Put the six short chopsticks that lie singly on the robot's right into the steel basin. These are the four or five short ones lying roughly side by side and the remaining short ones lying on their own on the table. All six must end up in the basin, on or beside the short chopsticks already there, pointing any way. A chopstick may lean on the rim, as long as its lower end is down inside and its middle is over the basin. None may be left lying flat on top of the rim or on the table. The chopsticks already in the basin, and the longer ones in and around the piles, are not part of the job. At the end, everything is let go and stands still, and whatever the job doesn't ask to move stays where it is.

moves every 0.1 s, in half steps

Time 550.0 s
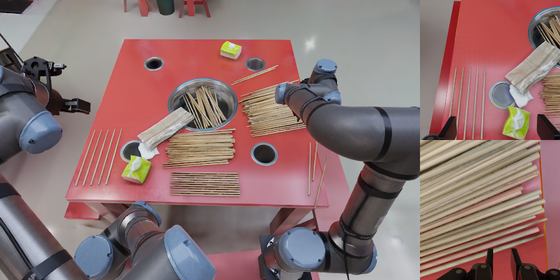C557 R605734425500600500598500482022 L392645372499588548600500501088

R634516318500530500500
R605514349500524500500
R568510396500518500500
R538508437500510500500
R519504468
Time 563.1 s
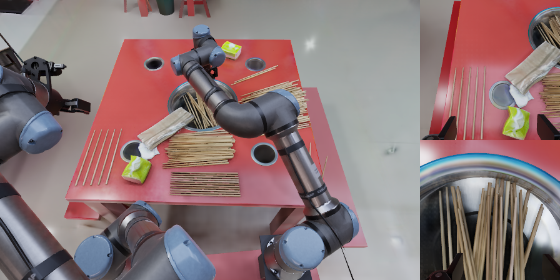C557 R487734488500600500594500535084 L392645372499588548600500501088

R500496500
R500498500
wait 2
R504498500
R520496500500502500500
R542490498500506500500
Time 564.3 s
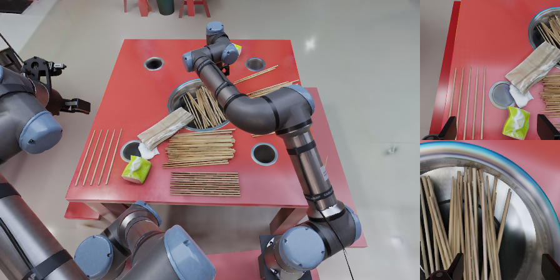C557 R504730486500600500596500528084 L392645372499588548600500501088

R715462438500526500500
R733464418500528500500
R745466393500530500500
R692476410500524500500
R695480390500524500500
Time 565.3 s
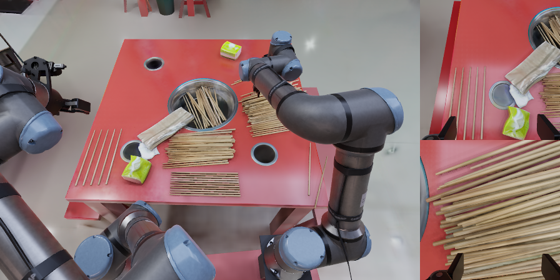C557 R566722453500600500600500502084 L392645372499588548600500501088

R639506351500522500500
R646512323500524500500
R644520301500526500500
R647528271500528500500
R614524314500522500500
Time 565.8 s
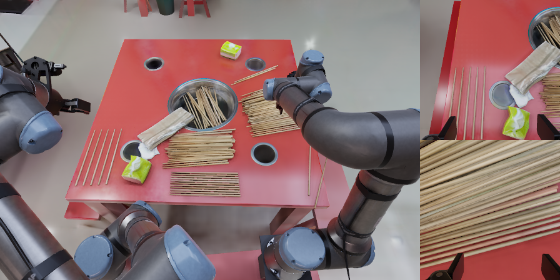C557 R589724425500600500599500489084 L392645372499588548600500501088

R606530301500524500500
R596536294500524500500
R592542280500524500500
R582546275500524500500
R569548282500522500500
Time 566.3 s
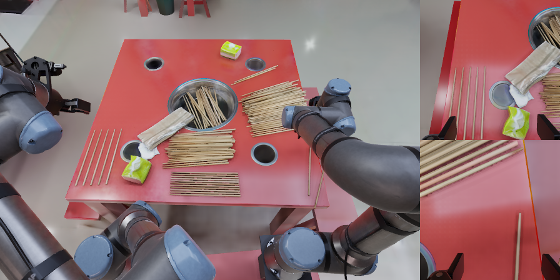C557 R604729394500600500597500477084 L392645372499588548600500501088

R555548302500520500500
R541544329500518500500
R529538362500514500500
R520528399500510500500
R510518435500508500500
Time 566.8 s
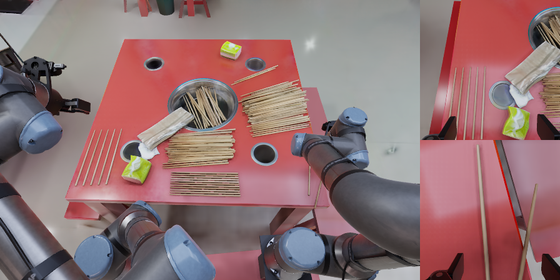C557 R610735369500600500595500468084 L392645372499588548600500501088

R506512462
R502506480
R501504492
R500502496
hold
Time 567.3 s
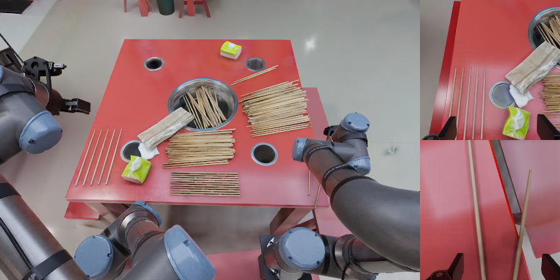C557 R611736366500600500594500467084 L392645372499588548600500501088

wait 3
R500512500
R500524502
R500536502
R500540500
R500542500
R498544500
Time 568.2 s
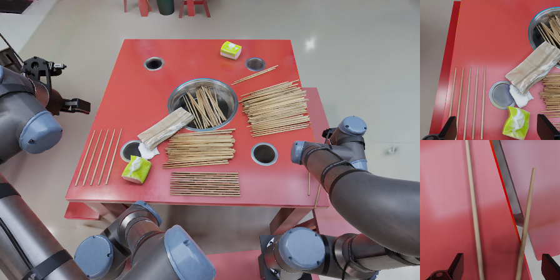C557 R611740366500600500594500467084 L392645372499588548600500501088

R498546500
R498540500
R498534500
R498526500
R500520500
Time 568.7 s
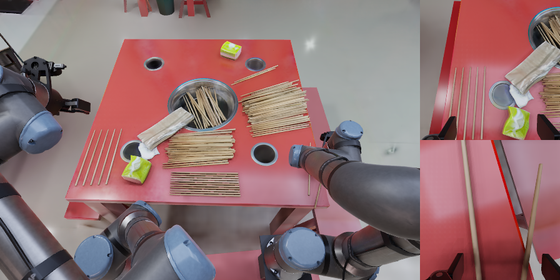C557 R611746366500600500594500466084 L392645372499588548600500501088

R500516500
R500514500
R500512500
R500512500
R500504500500500500492
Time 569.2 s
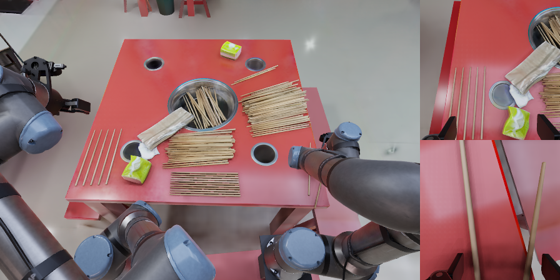C557 R611748366500600500594500466084 L392645372499588548600500501088

R500496500500500500492
R500492500500500500483
R500490500500500500483
R500490500500500500477
R500490502500500500482
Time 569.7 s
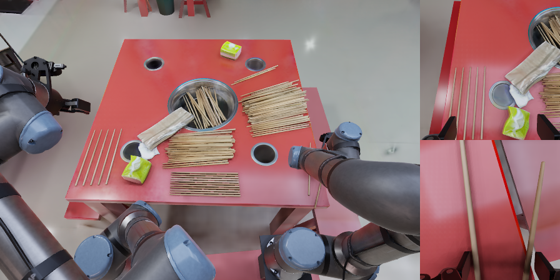C557 R611747366500600500594500466069 L392645372499588548600500501088

R500490502500500500473
R500490502500500500478
R500492502500500500469
R500494502500500500474
R500496502500500500480
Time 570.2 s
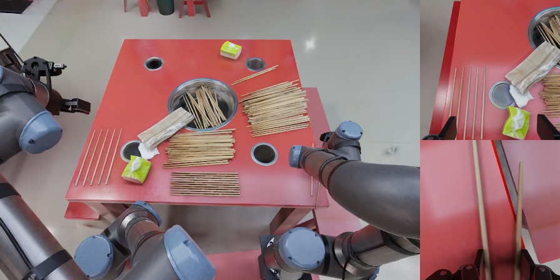C557 R611746366500600500594500466042 L392645372499588548600500501088

R500498502500500500487
R500498502500500500493
hold
hold
hold
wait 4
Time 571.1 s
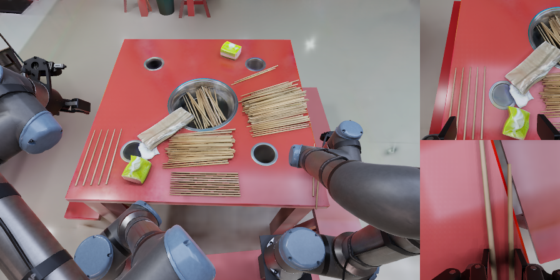C557 R611746366500600500594500466032 L392645372499588548600500501088

R500502498500500500468
R500502498500500500468
R500500498500500500468
R500500498
R500500500500500500476
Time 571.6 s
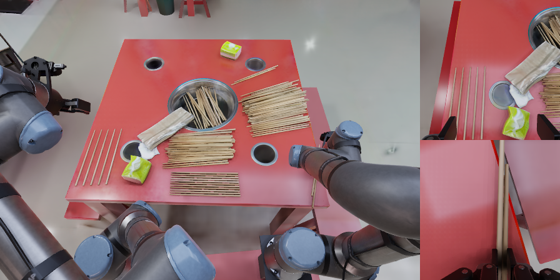C557 R611746366500600500594500466013 L392645372499588548600500501088

R500500500500500500487
R500500500500500500487
R500500500500500500487
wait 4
R500490500
R500480500
R500456500
R500436502
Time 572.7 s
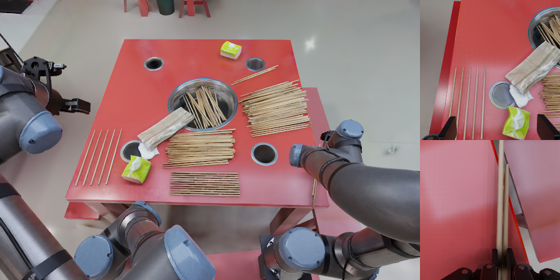C557 R611743366500600500594500466013 L392645372499588548600500501088

R493414505
R487400511
R487420511
R489442509
R493466505
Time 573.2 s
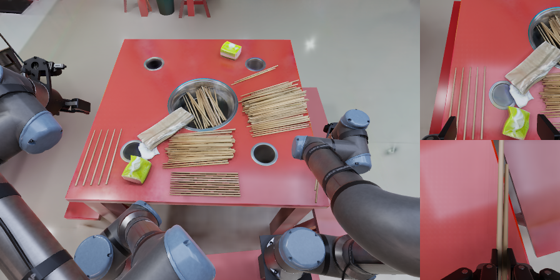C557 R609732367500600500594500466013 L392645372499588548600500501088

R498482504
R498492502
R500496502
hold
hold
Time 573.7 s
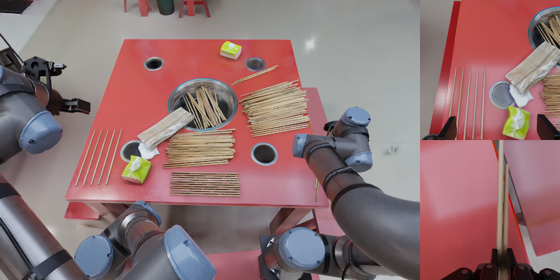C557 R609730367500600500594500466013 L392645372499588548600500501088

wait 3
R497500508
R491494531500496500490
R481486569500490500490
R465478613500484500490
R446470660500478500490
R422466703500472500490
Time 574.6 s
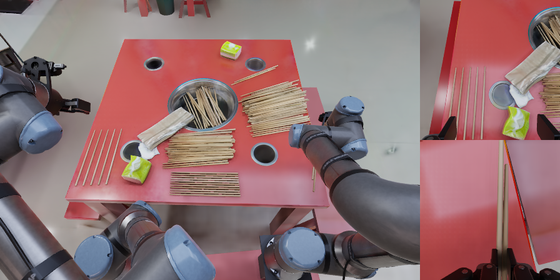C557 R605727380500600500596500472013 L392645372499588548600500501088

R392466741498468500490
R409476694498474500490
R383480712498472500490
R354488727500468500490
R376492683500474500490
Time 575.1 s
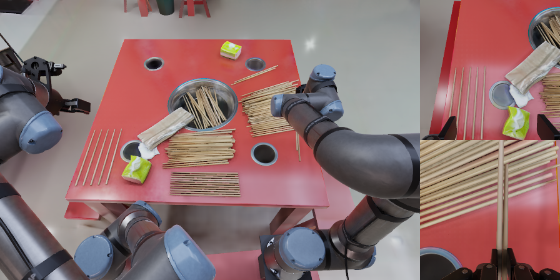C557 R589723413500600500599500486013 L392645372499588548600500501088

R340500704500470500490
R307510714500466500490
R339512669500472500490
R302522680500468500490
R272534679500464500490
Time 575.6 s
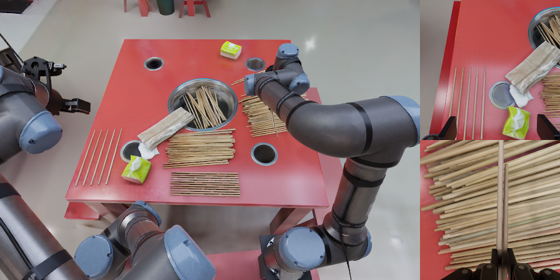C557 R564724442500600500600500502013 L392645372499588548600500501088

R312530641500472500490
R282540640498468500490
R262550630498468500490
R310542598498474500490
R290552592500472500490
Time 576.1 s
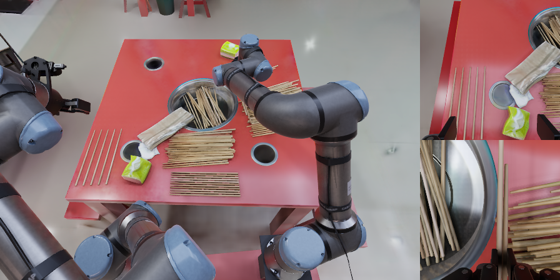C557 R532730463500600500598500518013 L392645372499588548600500501088

R286556578500472500490
R278562569500472500490
R288562556500474500490
R317556541500478500490
R363544525500484500490
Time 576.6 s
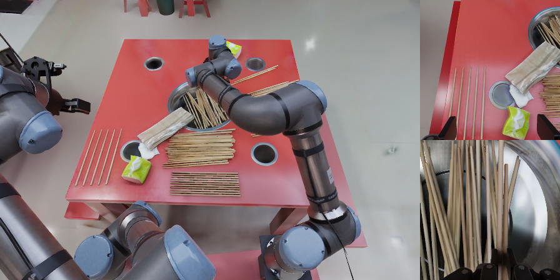C557 R501738473500600500595500531013 L392645372499588548600500501088

R410530513500488500490
R449518507500494500490
R474512503
R488508501
R496506500
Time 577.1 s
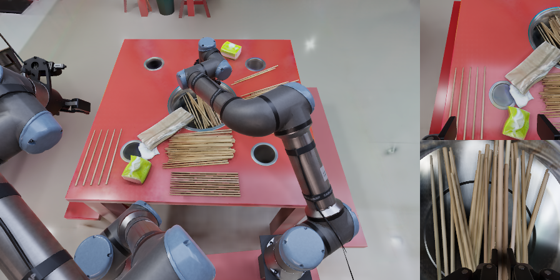C557 R493740474500600500594500535013 L392645372499588548600500501088

R498504500
hold
hold
R500512500
R500524500
R502534500
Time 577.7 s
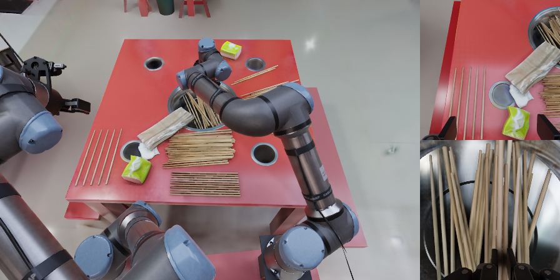C557 R492742475500600500594500535013 L392645372499588548600500501088

R502544500
R502544498
R502542498
R502538498
R502532500
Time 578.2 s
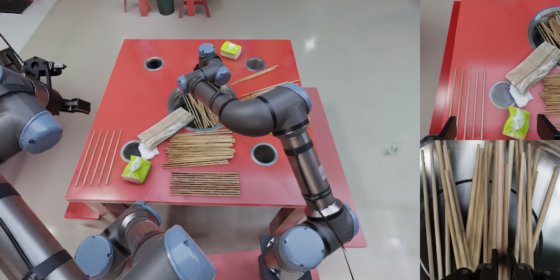C557 R492748474500600500594500535013 L392645372499588548600500501088

R500526500
R500520500
R502514500
R502510500500500500518
R502506500500500500518
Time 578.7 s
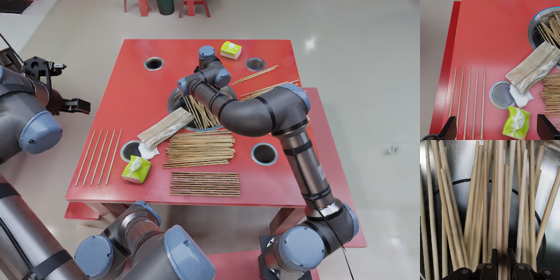C557 R492751474500600500594500535013 L392645372499588548600500501088

R502504500500500500518
R502502498500500500518
R500500498500500500516
R500500500
hold
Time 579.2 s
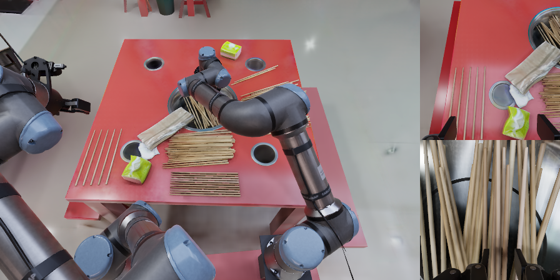C557 R492752474500600500594500535031 L392645372499588548600500501088

hold
hold
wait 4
R500484498
R500468498
R500430498500500500540
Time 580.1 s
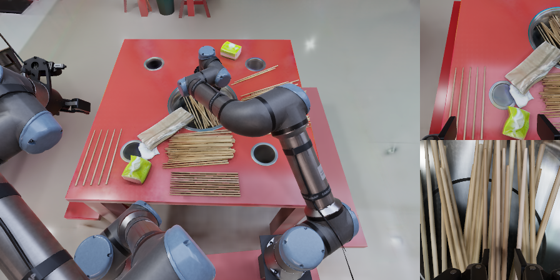C557 R492750474500600500594500535030 L392645372499588548600500501088

R500392500500500500540
R503358494504500502540
R505334486508500503540
R510318475512500505540
R508356477510500503536
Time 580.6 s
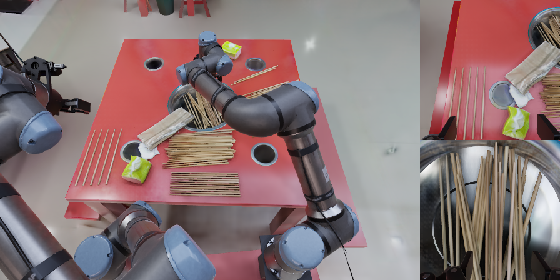C557 R493730473499600503594500535068 L392645372499588548600500501088

R511356469512500503522
R512354461512500503518
R517340453514500505514
R519336446516500506506
R520338440516500506500
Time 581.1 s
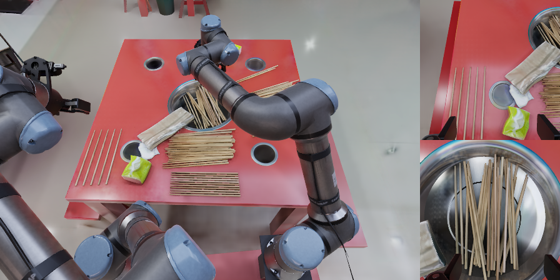C557 R495707468497600509594500535088 L392645372499588548600500501088

R519362444516500506500
R517384447516500506500
R514420463512500505500
R508450477510500503500
R503472486
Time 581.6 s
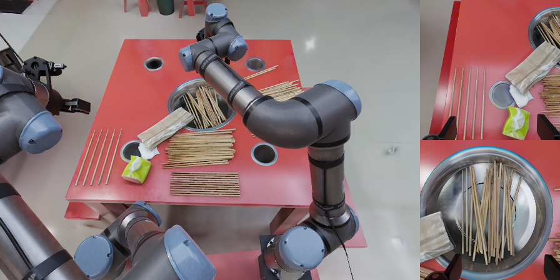C557 R498691461494599516594500535088 L392645372499588548600500501088

R501486492
R500492496
R500496498
hold
hold
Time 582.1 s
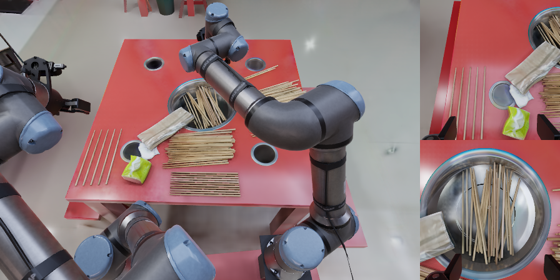C557 R498690460494598517594500535088 L392645372499588548600500501088

hold
hold
hold
hold
hold
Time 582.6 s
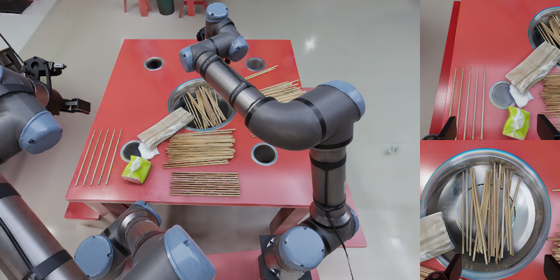C557 R498690460494598517594500535088 L392645372499588548600500501088

hold
hold
hold
hold
hold
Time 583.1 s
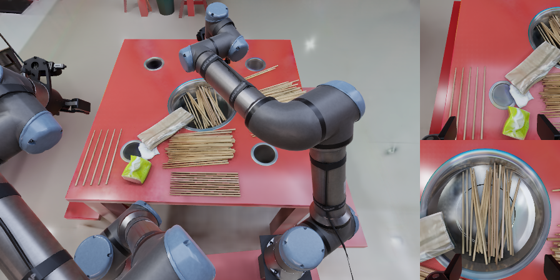C557 R498689460494598517594500535088 L392645372499588548600500501088

hold
hold
hold
hold
hold
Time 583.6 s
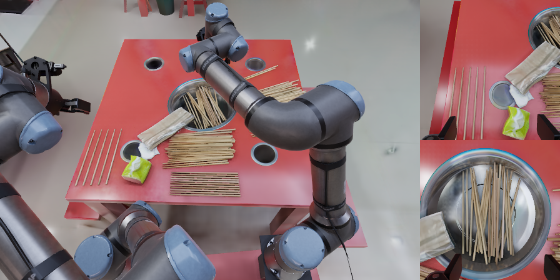C557 R498690460494598517594500535088 L392645372499588548600500501088

done
